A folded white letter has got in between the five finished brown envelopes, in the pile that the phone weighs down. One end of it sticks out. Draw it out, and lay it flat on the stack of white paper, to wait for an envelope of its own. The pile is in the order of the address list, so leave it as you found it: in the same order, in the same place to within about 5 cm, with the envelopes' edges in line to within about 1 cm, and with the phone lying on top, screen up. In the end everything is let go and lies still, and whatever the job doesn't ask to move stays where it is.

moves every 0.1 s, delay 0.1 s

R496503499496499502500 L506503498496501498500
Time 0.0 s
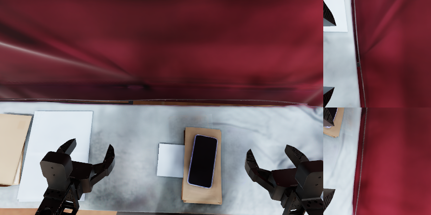C570 R569654282492556583599499510094e580572160 L453655286514555582599501483095e433573165

R493505497492499504500 L511506497492502496500
R488505498489498507491e521501508 L520507497488503494500e482503510
R484506497487498508491e526503512 L526508496486503493500e480506515
R481507497487497507487 L532508496486504493494
R478508496487497509491 L534510495485504493494
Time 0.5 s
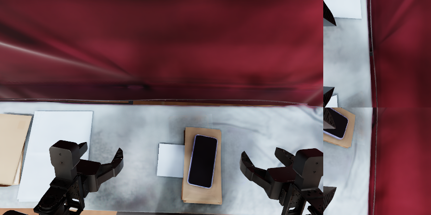C570 R562659279482571568598514511086e586574163 L463661282523571567597487480094e429575170

R478508496486498509490 L535510495485504493492
R480508497487498508493e509513521 L535509497486503493495e500517524
R487503501493499505495e511507516 L522505499492502495500e496510518
R490507498492498504493 L520507499492503496500
R482511493487498507494 L528513492487503494500
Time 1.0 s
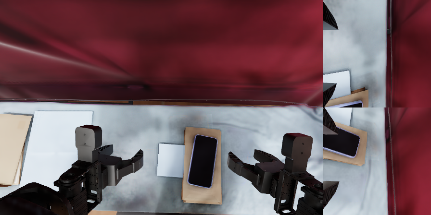C570 R553664275470581551595529510075e588579171 L477667278534581547594472480086e430582180

R488506499492499504495 L523506499492502495500
R489506501492499504493 L521507499491502496495e502511522
R484511494487498507494e502512526 L527513493486503494495e505514529
R490506501492499505500e506508520 L518508499492502496500
R494508500493499504493 L515507500492501496500
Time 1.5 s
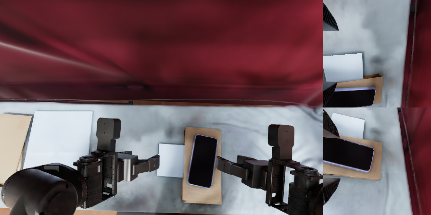C570 R546668274460585535591541506066e587584181 L489671276543585530590460483082e433588191

R489510495489499506494 L518510495489502495500
R491508499491499505495 L515508500491502496500e500508526
R494506502493499504492e506506522 L511507500491502496495e495505526
R493507499492499505494e509504522 L508509498491502497495
R497508498492499503495 L508507500492502497500
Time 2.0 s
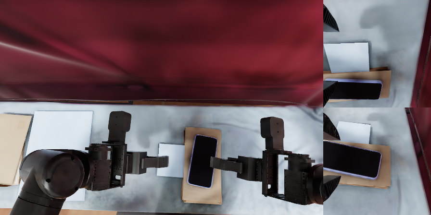C570 R540672272451585520587550501057e588588190 L496676273550585513586451488079e435591201

R497506499493499503500 L509505500494501497500e495502520
R497503501497499502500e509500512 L505503502497500498500e489499514
R499503502496500503495e513499514 L500506499496502498500
R500507497493499503495 L503506498493502497500
R500508499493499503500 L502506500492502497500
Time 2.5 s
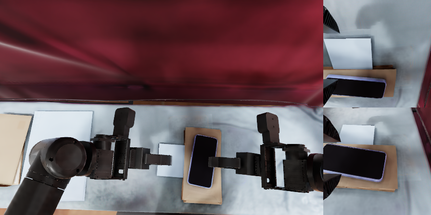C570 R539675271446583510584555496052e591588198 L498679272555584503584446491077e433592210

R498506500493499504500 L504505501493501496500e494499525
R498504500495499503500e511498517 L503503502495501498500e489497520
R499501502e511497509 L498504500
R503503499
hold
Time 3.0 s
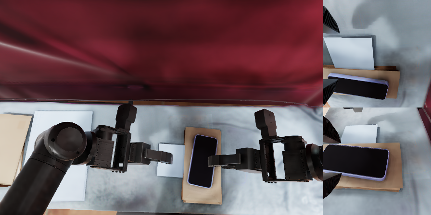C570 R538676271442582504581558494051e594588205 L500680273557582496582443494077e432592218

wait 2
R502512502 L504512502
R503523503500501500500 L508524504
R502524500 L508523501
R500520499 L507516500
R500513499 L504509500
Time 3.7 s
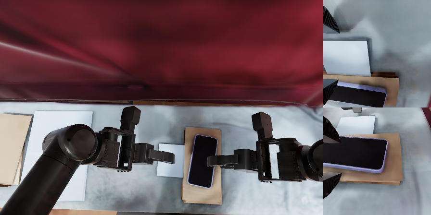C570 R539685272443582505581558493051e594589208 L502688274557582496582443494077e433592221

R500509500 L503505500
R500506500 L502502500500500499488e495498504
R500505500 L502500500500500500488e494498503
R501504500 L498501500500501501475
R501504499 L501499500501500500481
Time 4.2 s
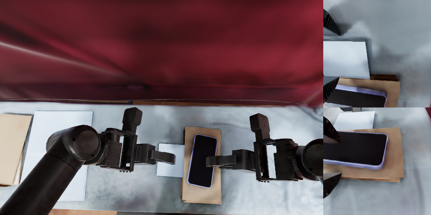C570 R539687272442581505581558493051e594589210 L503689273557582495582442494063e433592223

R501504499 L500500500501500500487
R501504499 L500500499500500500495
R501504499
R501504499
R501504499
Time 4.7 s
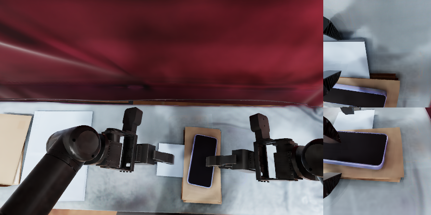C570 R539687272442581505581558493051e593589210 L503689274557582496581442494050e432592223

R501504499
R501504499 L501499500500500499482
R501504499 L501498500500500498482
R501504499 L502497500500500496469
R501504499 L502497500500500495478
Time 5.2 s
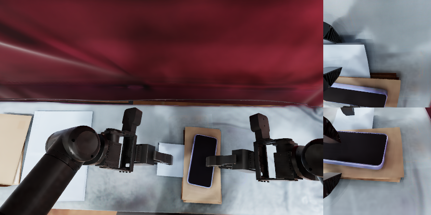C570 R539687272442581505581558493051e593589210 L503689273560580496580440494030e432592223

R501504499 L501499500499500495470
R501504499 L501500500499500496479
R501504499 L500500501500500498488
R501504499
R502504498 L496500501
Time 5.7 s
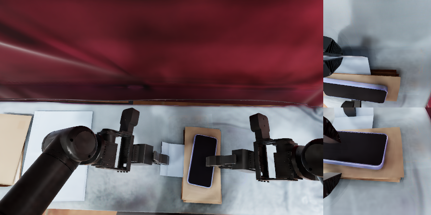C570 R539687272442581505581558493051e594589210 L503688273564577495576436494002e430591224

R503504497 L492500501500500498500
R503504497 L482500502500500497498
R503504497 L473501503500500497498
R503504497 L468502503500500498498
R503504497 L468502503500500498499
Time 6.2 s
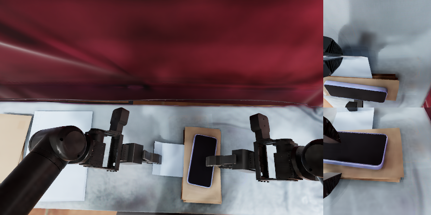C570 R539687272441581505581559493051e594589210 L495688274568573495573431495002e424589225

R503504497 L468502503500500498498
R503504497 L468503503500500498499
R503495497 L472493501500498493499
R504486497 L476482500499495487499
R508473497 L477478497499492487499
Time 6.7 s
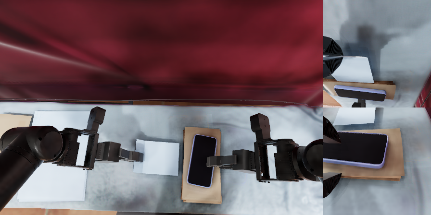C570 R539685271443582504581558493050e595588208 L481684275578563497563422497002e416585225

R514465498 L477477497500491488499
R522466497 L479476495500490488499
R526468497e526486489 L479477496500489489499
R518482498e524487496 L482482496501489490499
R508496499 L486488497501491493499
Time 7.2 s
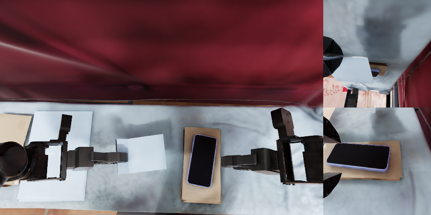C570 R549670271443582505582557493050e601585203 L471672274588546513545411506002e407580217

R497500497 L489492497501493495499
L492493499501495496499
Re509495502 L493495498501495496499
Re511494502 L493496499501495496499
R502501499 L492497498500495497499
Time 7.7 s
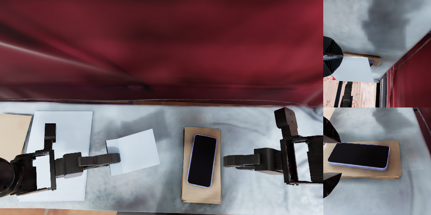C570 R548670270443582505582558493050e604583203 L467669273590538522537408509002e405578211

L493497500501495497499
L493497500501495497499
L494498499501496497499
Re508495502 L497498499
Re507496502
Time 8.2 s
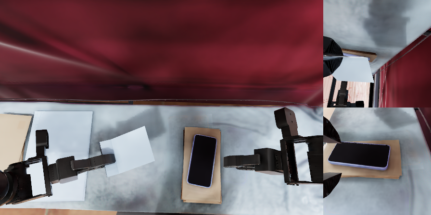C570 R548669270442581505581558493050e605582204 L464668273590534529532406510002e405578208

R502501499
hold
hold
hold
hold
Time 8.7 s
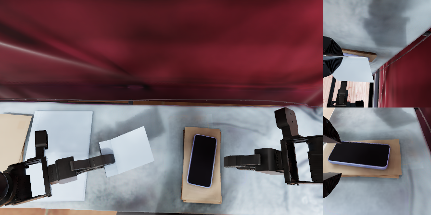C570 R548670270443582505581558493050e607582204 L464667273590534529532406510002e405578208

hold
hold
hold
L493500500500496500499
L486500500500493500499
L474501498499487501499
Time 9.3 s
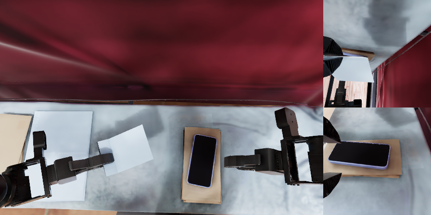C570 R548670270443582505581558493050e607581204 L462667273588533533531406511002e405577205

L465501499499483501499
L462503495498482501499
L463503496499482501499
L464503496499482501499
L465503497498481501499
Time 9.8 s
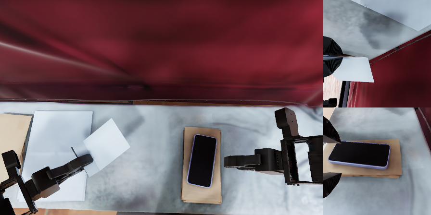C570 R548670270443582505581558493050e607581204 L444667274573534559527406521002e405574194

L465503497498481501499
L467502497499482501499
L469503498498482501499
L470504498498482501499
L472504498498482501499
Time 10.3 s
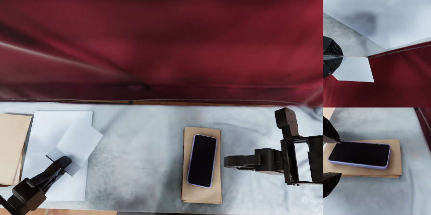C570 R548670270443582505581558493050e607581204 L427669273549537579520407532002e410573183

L474505499497482501499
L478505499497482501499
L479505499498482501499
L483506499497482501499
L485507500497482501499
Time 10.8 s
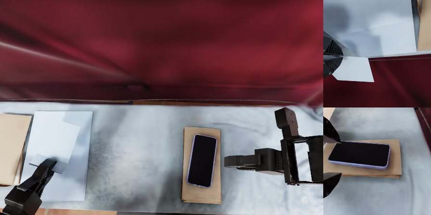C570 R548670270443582505581558493050e607581204 L416672273521543588510410542002e420574175

L489509501497483500499
L491512500496483500499
L495519498492490500499
L500526494488497500499
L499526495486500500499e488500507
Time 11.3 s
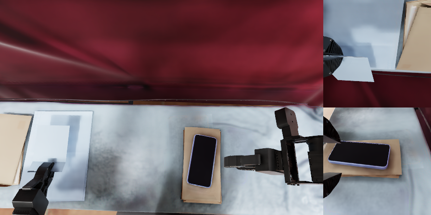C570 R548670270443582505581558493050e607581204 L412681271501554584501416554002e429577172

L501523497486500500499e486500508
L502516500489501500499
L504512501492501500499
L501503500491501500517
L501496498489501500517
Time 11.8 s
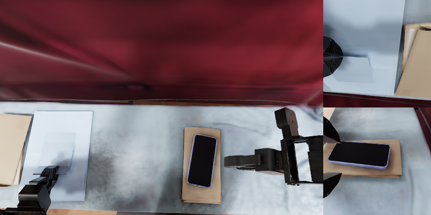C570 R548670270443582505581558493050e607581204 L412689269501571571501429571004e426577174

L499493496489500500531
L499495494489500500523
L500495494491500500533e488492497
L499494495493500501524e488492497
L502485493496501500527
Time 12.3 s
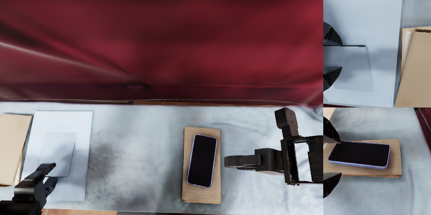C570 R548670270443582505581558493050e607581204 L411686266500582557502443582047e423573171

L503475493499501499517
L499463492500501500516
L499455492500500500509
L499471495500500500505
L500491498
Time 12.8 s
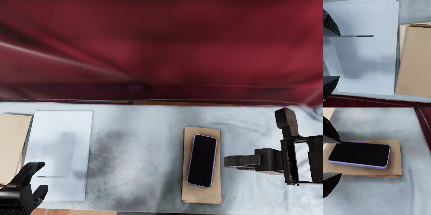C570 R548670270443582505581558493050e607581204 L411670263501582557502443582069e421565164

hold
hold
hold
hold
hold
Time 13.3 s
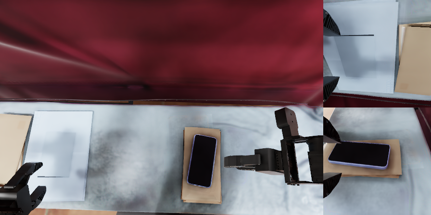C570 R548670270443582505581558493050e607581204 L411670263501583556501444583069e421564163

hold
hold
hold
hold
hold
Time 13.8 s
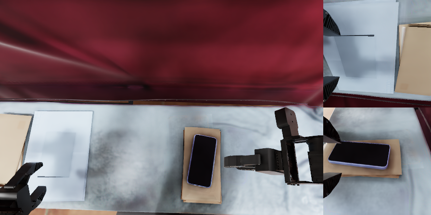C570 R548670270443582505581558493050e607581204 L412670263501583556501444583069e421564163

hold
hold
hold
hold
hold
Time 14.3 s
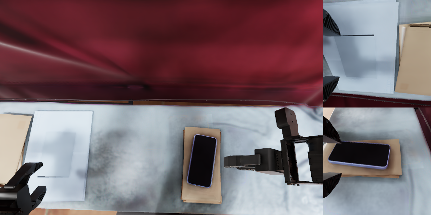C570 R548670270443582505581558493050e607581204 L412670263501583556502444583069e421564163

done
